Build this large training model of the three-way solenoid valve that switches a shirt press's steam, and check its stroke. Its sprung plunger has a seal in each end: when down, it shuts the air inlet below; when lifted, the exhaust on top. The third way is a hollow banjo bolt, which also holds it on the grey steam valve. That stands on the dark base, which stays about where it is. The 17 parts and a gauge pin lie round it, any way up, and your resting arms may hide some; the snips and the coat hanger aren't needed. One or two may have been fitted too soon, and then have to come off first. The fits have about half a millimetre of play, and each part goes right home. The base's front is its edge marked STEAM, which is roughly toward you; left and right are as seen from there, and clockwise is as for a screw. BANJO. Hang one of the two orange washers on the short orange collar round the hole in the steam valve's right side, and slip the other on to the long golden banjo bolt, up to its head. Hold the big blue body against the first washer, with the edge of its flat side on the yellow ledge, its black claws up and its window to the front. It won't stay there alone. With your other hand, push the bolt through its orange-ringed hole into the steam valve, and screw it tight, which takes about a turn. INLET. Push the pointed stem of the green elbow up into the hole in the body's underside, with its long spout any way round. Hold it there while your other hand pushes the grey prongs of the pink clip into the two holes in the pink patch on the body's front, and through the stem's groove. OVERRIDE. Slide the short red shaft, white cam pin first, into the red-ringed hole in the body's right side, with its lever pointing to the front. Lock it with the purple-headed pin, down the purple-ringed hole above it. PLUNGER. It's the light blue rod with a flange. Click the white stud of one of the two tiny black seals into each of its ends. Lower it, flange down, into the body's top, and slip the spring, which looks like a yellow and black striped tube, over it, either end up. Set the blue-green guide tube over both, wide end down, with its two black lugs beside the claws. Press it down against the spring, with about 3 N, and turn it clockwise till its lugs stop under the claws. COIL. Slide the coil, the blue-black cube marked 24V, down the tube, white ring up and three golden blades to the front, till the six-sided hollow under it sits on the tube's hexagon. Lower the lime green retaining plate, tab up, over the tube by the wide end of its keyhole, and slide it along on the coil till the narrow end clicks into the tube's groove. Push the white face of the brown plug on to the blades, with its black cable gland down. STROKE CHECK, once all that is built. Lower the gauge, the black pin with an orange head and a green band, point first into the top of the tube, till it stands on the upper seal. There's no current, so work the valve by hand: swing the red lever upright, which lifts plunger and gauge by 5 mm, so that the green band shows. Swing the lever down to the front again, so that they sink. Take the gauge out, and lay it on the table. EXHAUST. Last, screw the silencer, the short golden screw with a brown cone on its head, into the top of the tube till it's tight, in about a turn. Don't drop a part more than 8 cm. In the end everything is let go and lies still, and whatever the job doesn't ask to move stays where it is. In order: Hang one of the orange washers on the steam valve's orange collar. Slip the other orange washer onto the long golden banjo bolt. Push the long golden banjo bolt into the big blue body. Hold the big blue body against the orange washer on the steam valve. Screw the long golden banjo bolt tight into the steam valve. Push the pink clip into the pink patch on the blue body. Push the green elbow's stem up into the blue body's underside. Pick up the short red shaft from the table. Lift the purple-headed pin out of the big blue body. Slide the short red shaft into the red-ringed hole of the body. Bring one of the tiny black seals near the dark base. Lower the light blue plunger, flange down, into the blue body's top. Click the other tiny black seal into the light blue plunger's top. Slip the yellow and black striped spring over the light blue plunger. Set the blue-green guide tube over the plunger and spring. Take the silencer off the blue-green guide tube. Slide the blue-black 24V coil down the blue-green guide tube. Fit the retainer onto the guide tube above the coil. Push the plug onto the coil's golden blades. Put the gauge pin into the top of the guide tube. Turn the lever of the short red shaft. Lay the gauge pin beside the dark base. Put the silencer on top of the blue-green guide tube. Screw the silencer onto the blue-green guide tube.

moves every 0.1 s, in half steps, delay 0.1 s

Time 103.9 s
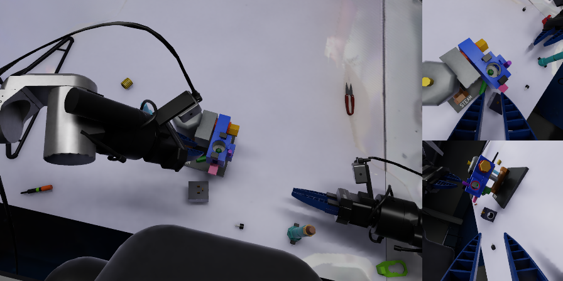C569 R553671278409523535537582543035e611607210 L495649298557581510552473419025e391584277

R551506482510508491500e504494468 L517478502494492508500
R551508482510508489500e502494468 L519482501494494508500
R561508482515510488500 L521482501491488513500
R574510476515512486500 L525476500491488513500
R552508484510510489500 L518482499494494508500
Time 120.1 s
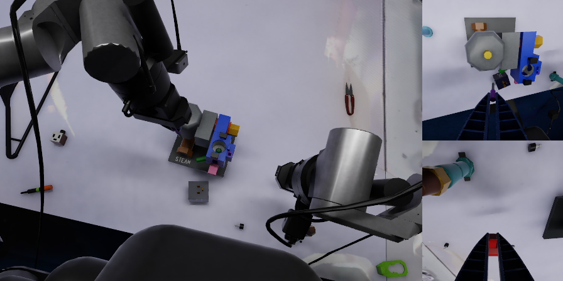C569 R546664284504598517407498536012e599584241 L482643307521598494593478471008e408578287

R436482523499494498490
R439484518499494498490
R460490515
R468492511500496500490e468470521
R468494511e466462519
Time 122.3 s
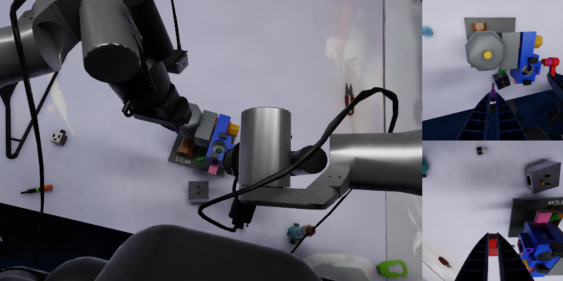C569 R523661291507596525405499530012e576568258 L482643307521598494593478471008e408578287

R492504494526492489490
R495502495515494494490
R498502492
hold
hold
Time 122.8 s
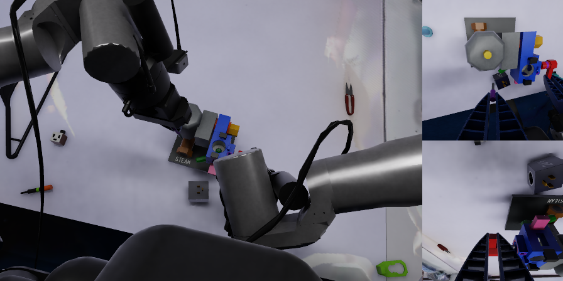C569 R522661290510593536404500527012e572567260 L482643307521598494593478471008e408578287

R496500501
R490500503501500498490
R488500503
R490500503
R493498504
R493498504
R492500502
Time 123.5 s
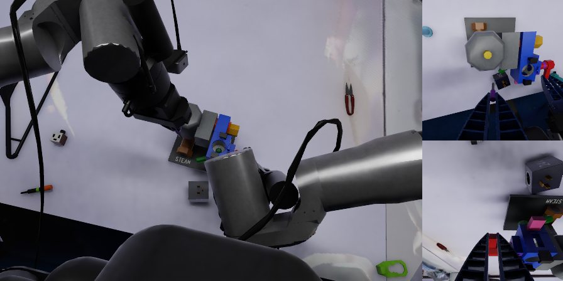C569 R520661291511592537404501527012e569567261 L482643307521598494593478471008e408578287

R492500502e488490501
R492498502e488490501
R493498504
R491500504
R487500505
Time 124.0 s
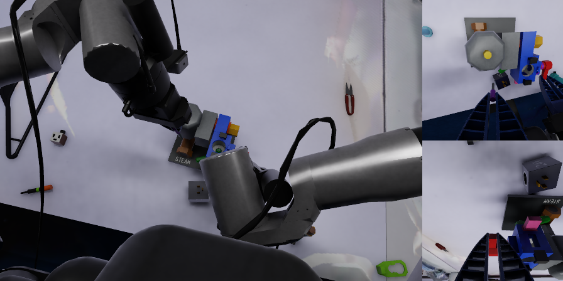C569 R518661291512592537404502527012e567566262 L482643307521598494593478471008e408578287

R485498506
R487498505
R488498503
R488498503
R490498503
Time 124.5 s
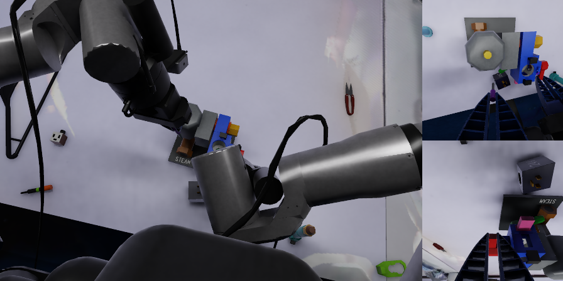C569 R515661292512592537404501527012e564566263 L482643307521598494593478471008e408578287

R493498504
R495498503
R496498501
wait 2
R498500501500500500518
R498500501500500500518
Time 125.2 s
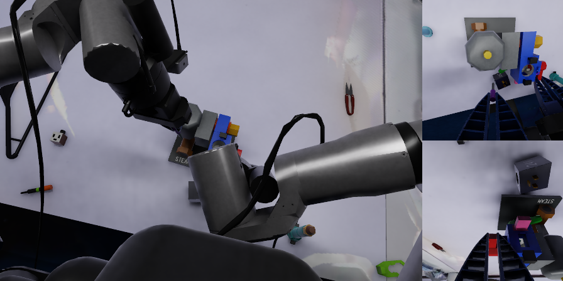C569 R514661292512592537404501527015e563566263 L482643307521598494593478471008e408578287

R500500500500500500513
hold
hold
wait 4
R499490496
R498480492
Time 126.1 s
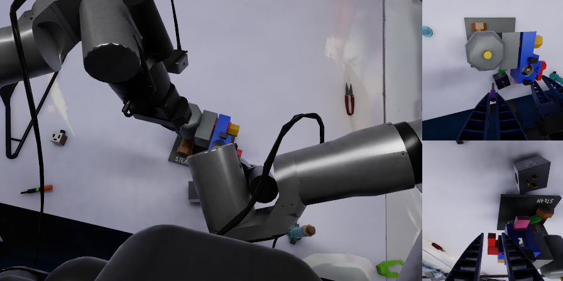C569 R514661292512592536404502527028e565566262 L482643307521598494593478471008e408578287

R505464488498498501500
R516456481496496499500
R540478496494496502500 L514496496501500504492
R560502507495496503500 L527492493503500510492
R574516507493500504500 L535492491504502509492
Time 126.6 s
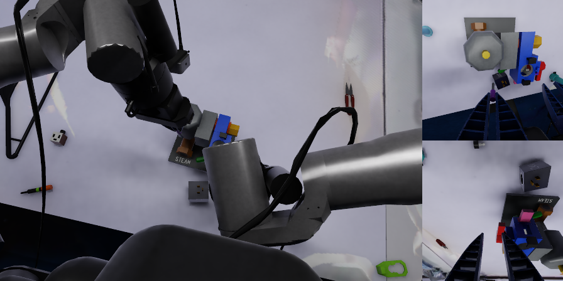C569 R522655290510594533403502523028e572563257 L484642306517598494594482472008e412577288

R546512502 L521496494503502505492
R545514507496502501500 L530496490502500506492
R554520511495500503500 L546494486502498508492
R570524513495502503500 L559490482502502508492
R546514509 L537494490502502506492
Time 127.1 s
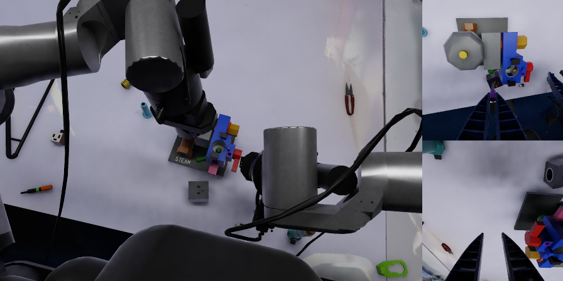C569 R536659292508595529402501522028e586566249 L495640303512599497595488471008e424575291

R546516509497504503500 L537498490502500506492
R557520514 L546502488502498508492
R568524515497504505500 L556500483502502508492
R544516509 L536500488502500506492
R537514509 L523512494503500505492
